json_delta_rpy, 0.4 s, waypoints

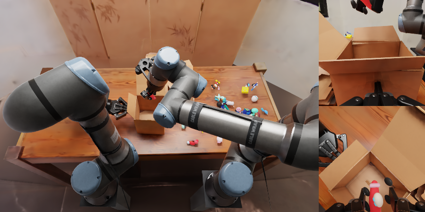R 371 49 238, 21 22 -95, 71 -71 0, 41. L 353 143 116, -2 -96 -27, -100 1 4, 0. Camera -159 7 983, 53 0 -85, 1 -100 0

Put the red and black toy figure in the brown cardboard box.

{"right": {"position": {"x": 4.3, "y": 26.1, "z": -170.6}, "rotation": {"roll": 0.0, "pitch": -0.2, "yaw": -0.1}, "grip": 0.02}, "left": {"position": {"x": -0.1, "y": -0.1, "z": -0.1}}}
